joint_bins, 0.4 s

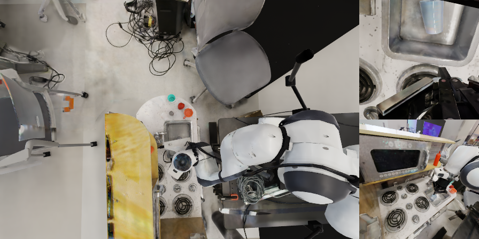R joints -39 52 27 -115 -39 156 -84, 554 -49 89, 0 11 -99, -98 -19 -2, 0. Camera 565 -215 1078, 0 -6 -100, -100 0 0

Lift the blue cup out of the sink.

180 132 82 147 98 127 162 156
